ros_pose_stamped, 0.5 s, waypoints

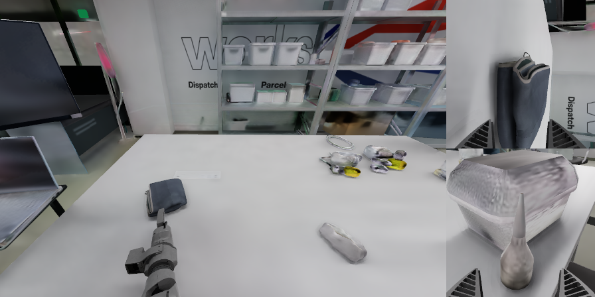R 63 -819 51, 44 -77 -47, -87 -50 0, 81. L 310 271 61, 90 32 -29, 27 10 96, 56. Base. Camera -119 25 639, 86 0 -50, 0 -100 0
right_pose: {position: {x: 0.0632, y: -0.8191, z: 0.0512}, orientation: {x: 0.742, y: -0.429, z: 0.447, w: 0.258}}
right_gripper: {position: 0.0808}
left_pose: {position: {x: 0.3102, y: 0.2711, z: 0.0608}, orientation: {x: 0.461, y: 0.656, z: 0.486, w: 0.348}}
left_gripper: {position: 0.0558}
base: {forward: 0.0000, left: 0.0000, turn_left: 0.000}

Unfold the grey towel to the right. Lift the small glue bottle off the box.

right_pose: {position: {x: 0.0787, y: -0.8444, z: 0.0352}, orientation: {x: 0.742, y: -0.429, z: 0.446, w: 0.258}}
right_gripper: {position: 0.0807}
left_pose: {position: {x: 0.3260, y: 0.3213, z: 0.0514}, orientation: {x: 0.444, y: 0.642, z: 0.514, w: 0.356}}
base: {forward: -0.0001, left: -0.0002, turn_left: 0.000}
